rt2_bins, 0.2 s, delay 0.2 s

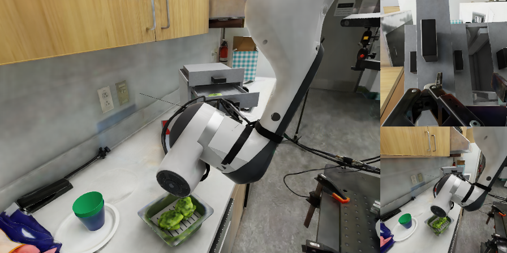R 535 -5 266, 30 -95 -5, 2 6 -100, 69. Camera 241 512 545, 53 -70 -47, -80 -59 -3

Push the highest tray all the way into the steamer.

0 140 118 129 128 127 128 58
